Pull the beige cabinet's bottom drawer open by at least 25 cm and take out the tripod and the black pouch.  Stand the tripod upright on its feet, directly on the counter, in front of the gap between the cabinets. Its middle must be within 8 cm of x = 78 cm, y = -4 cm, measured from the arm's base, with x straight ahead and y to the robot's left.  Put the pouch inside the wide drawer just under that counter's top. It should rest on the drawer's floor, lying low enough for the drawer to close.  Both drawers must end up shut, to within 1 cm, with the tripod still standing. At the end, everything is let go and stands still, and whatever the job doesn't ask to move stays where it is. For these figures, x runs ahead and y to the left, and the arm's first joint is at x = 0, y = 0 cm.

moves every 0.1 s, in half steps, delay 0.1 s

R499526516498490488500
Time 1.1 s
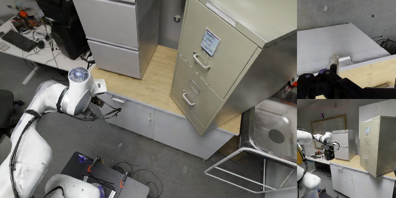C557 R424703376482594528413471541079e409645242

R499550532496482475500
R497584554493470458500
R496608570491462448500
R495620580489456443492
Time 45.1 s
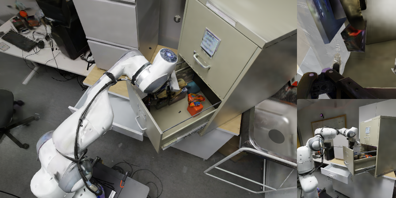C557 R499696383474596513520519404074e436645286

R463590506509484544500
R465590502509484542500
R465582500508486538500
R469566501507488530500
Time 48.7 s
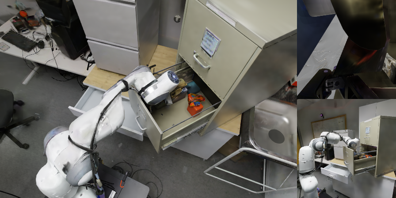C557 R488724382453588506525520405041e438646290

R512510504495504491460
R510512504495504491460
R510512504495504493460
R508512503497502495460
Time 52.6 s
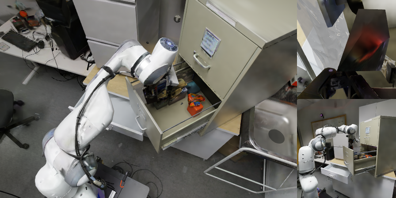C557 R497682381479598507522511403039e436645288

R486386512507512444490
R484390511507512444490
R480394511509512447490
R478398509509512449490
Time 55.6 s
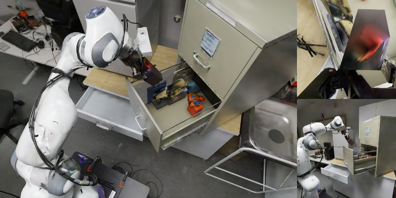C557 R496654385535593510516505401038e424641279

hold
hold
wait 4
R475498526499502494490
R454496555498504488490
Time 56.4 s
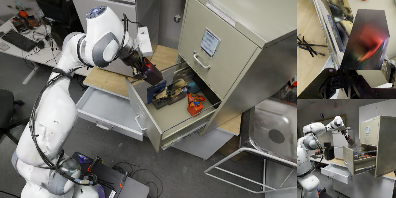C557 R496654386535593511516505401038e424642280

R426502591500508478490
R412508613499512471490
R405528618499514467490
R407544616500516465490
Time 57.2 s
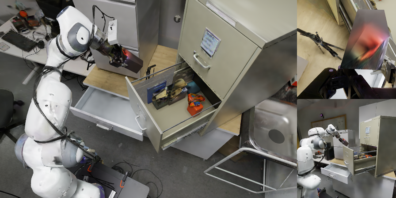C557 R468668415558582505507501400038e421645295

R441632527501512468490
R447638515503510468490
R453642504503508470490
R458646497505508472490
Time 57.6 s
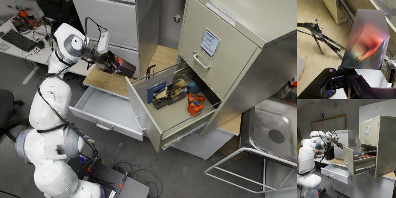C557 R459689420567574499499499400038e419647300

R461648493505506472490
R463648492505504472490
R463648492504504474490
R463650494506504475490
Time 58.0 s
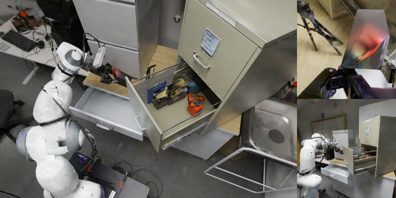C557 R453712419575566494493499400038e417650305

R464650494506502477490
R466650496506502477490
R470650497506500479490
R474650498505500481490
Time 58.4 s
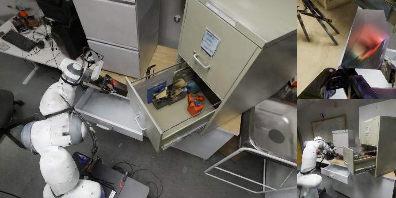C557 R447736418580559491489501401038e415655313

R478652498507500483490
R482654499507498483490
R488654498507498485490
R492654497506496487490
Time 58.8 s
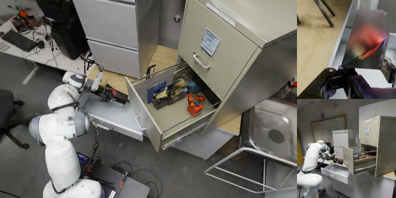C557 R444760417584554489486502401038e414663324

R498654498506496489490
R500652500506496489490
R502638502506496491490
R501626508507496493490
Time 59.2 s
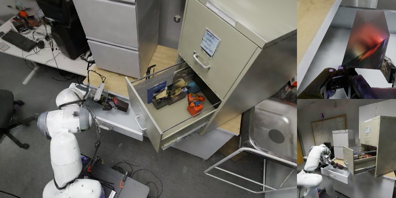C557 R444784414586550489485504401038e412674333

R502604511507496495490
R502586512505494495490
R502564512505494497490
R502550514505494497490
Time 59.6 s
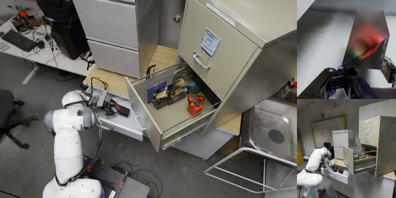C557 R445800414586549488484505401038e411683339

R500538512505494497490
R500530512505494497490
R498520512505492497490
R498510512504492499490
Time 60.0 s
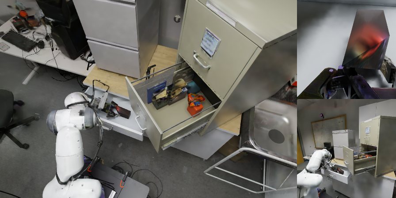C557 R446805414587549488484505401038e411687341

R496506510504492499490
R495504507504494501490
R495504507504494501490
R495504507502494500490
R495504505502494500490
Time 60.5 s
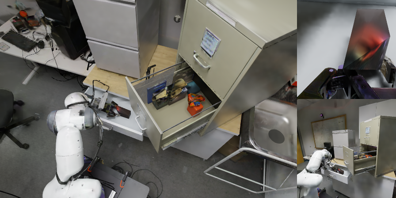C557 R445805415587548490485506401038e410688341

R496504501
R498504500
R499504496
R501502494
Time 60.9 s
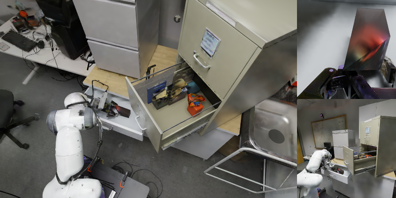C557 R445806416587548492487507401038e410688341

R501502494
R501502494
R501502494
R501500496
R501500496
R501500496
R501500496
R499498496500500500536
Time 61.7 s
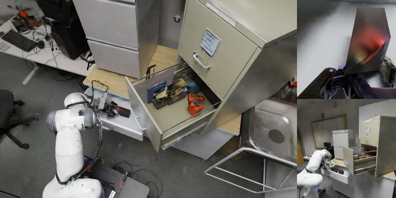C557 R445806416587548492487507401038e410688341

R496496497500500500536
R496496497500500500536
R498492500500502500530
R500488502498502498522
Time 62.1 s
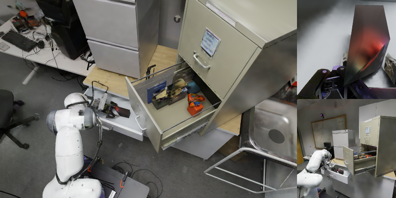C557 R444807415587549492487507401059e410688341

R501486504498502498514
R476472512498502498506
R452456522
R415428536
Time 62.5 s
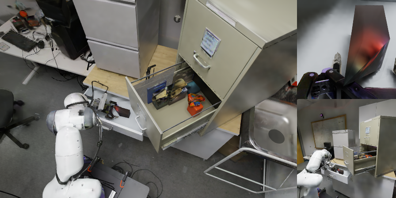C557 R443806416587549493487508401073e409687340

R385408544
R374386538500500500500
R376376526504500501500
R397374487517498505500
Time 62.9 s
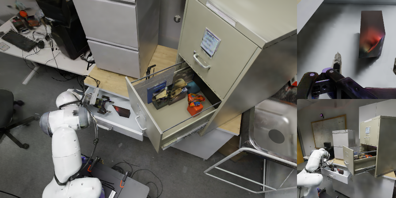C557 R426792422587550496488512401073e403683337

R417374452531498509500
R438390410545496512490
R453404381552494515490
R463434358558492516483
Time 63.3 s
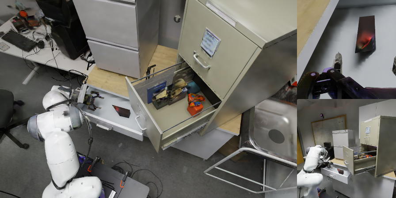C557 R412776417584554507488531406063e401669326

R471456347560490516491
R477482348560488516483
R482500353558488516491
R490516368556488516486
